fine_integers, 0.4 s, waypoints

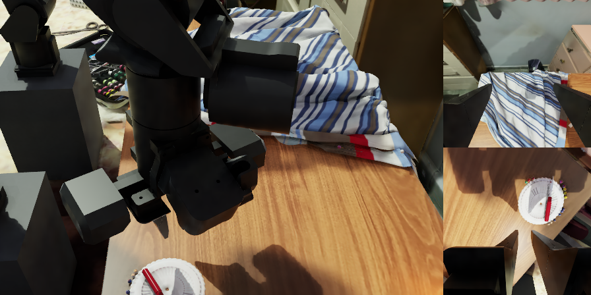R 242 -241 49, -3 0 -100, -86 -51 2, 18. L 352 163 288, 78 -2 -62, -1 -100 2, 86. Camera 269 -542 406, 6 76 -65, 100 -7 1
24235,-24146,4887,27135,-15548,-342,1768,35211,16343,28848,28101,15,13580,8600

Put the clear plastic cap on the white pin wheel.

32078,-9370,4775,27039,-15630,-347,2788,35225,16343,28849,28100,6,13590,8600
